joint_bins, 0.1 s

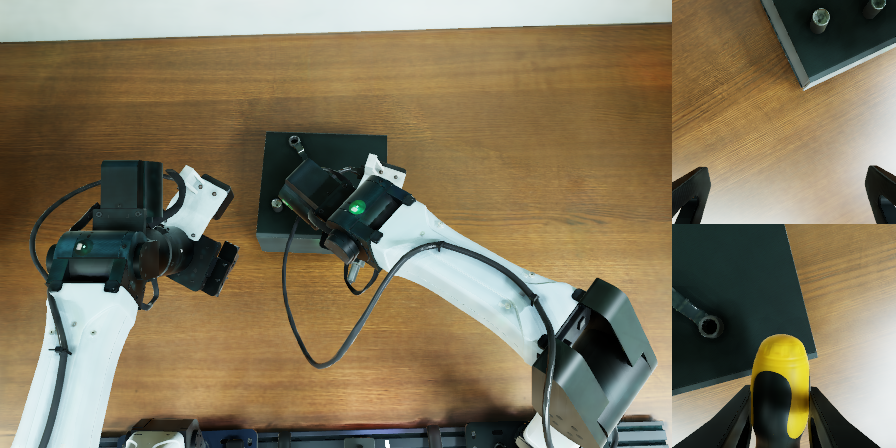R joints 47 104 83 -61 19 66, 295 -17 136, 33 -12 -94, -35 -94 -1, 30. L joints -2 70 59 -57 11 24, 269 208 179, 35 -20 -91, -48 -88 1, 90. Camera 28 29 896, 35 0 -94, -3 -100 -1

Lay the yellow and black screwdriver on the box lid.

118 141 143 131 122 103 0 128 128 128 128 128 128 237
